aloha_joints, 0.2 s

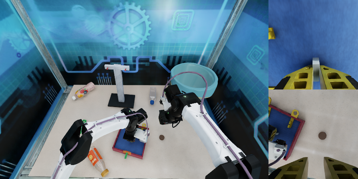R joints 15 90 86 -72 -4 4, 310 -208 202, 22 14 -97, 21 -97 -10, 19. L joints -49 130 104 -63 0 55, 288 -27 39, 1 -1 -100, -97 25 -2, 8. Camera -42 -63 807, 69 3 -72, 2 -100 -1
[-0.852, 2.261, 1.820, -1.102, 0.006, 0.960, 0.08, 0.258, 1.563, 1.497, -1.254, -0.076, 0.073, 0.21]

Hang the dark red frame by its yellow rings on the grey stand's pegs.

[-0.850, 2.242, 1.818, -1.105, 0.010, 0.965, 0.00, 0.258, 1.563, 1.497, -1.254, -0.076, 0.073, 0.21]
